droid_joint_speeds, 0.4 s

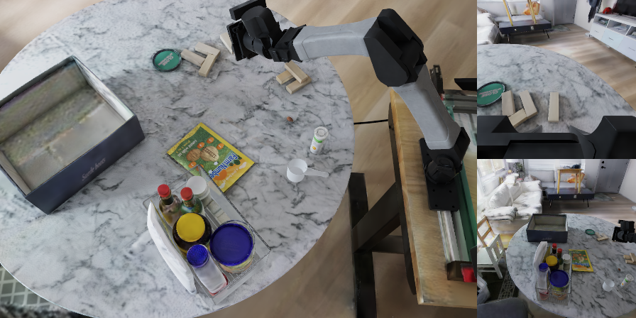R joints -29 137 103 3 23 13, 521 -351 49, 50 -72 -48, -82 -57 1, 49. Camera 468 454 905, 4 -46 -89, -100 -7 -1

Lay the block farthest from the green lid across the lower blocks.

[0.00, 0.03, 0.06, -0.06, 0.01, 0.01, 0.35]
